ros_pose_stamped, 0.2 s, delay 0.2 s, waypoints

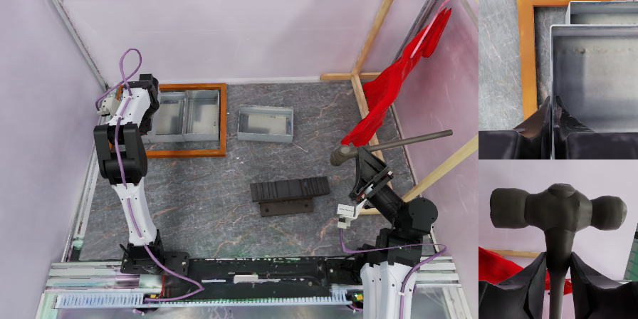R 225 -236 325, 74 67 10, -25 13 96, 25. L 411 430 96, -3 65 -76, 100 6 1, 3. Camera -165 30 998, 48 4 -88, 5 -100 -2
right_pose: {position: {x: 0.2253, y: -0.2356, z: 0.3251}, orientation: {x: 0.189, y: 0.644, z: 0.631, w: 0.388}}
right_gripper: {position: 0.0253}
left_pose: {position: {x: 0.4107, y: 0.4301, z: 0.0956}, orientation: {x: -0.643, y: -0.684, z: -0.242, w: 0.246}}
left_gripper: {position: 0.0026}

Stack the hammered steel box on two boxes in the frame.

right_pose: {position: {x: 0.2236, y: -0.2346, z: 0.3319}, orientation: {x: 0.176, y: 0.642, z: 0.631, w: 0.399}}
right_gripper: {position: 0.0000}
left_pose: {position: {x: 0.4067, y: 0.4301, z: 0.0799}, orientation: {x: -0.647, y: -0.682, z: -0.231, w: 0.252}}
left_gripper: {position: 0.0000}
